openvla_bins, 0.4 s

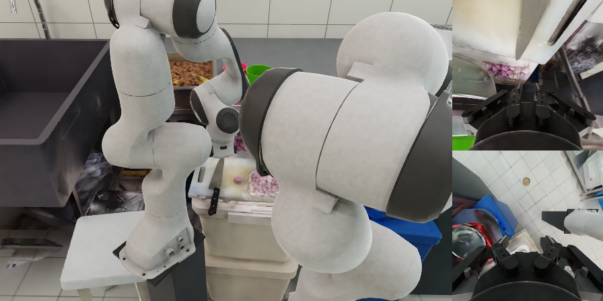R 403 37 845, 0 81 58, -60 46 -65, 85. L -46 -45 1261, -16 11 98, -98 13 -17, 30. Camera 829, 0 -80 -60

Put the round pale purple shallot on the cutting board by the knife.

128 128 128 128 128 128 255 122 134 142 129 155 150 90
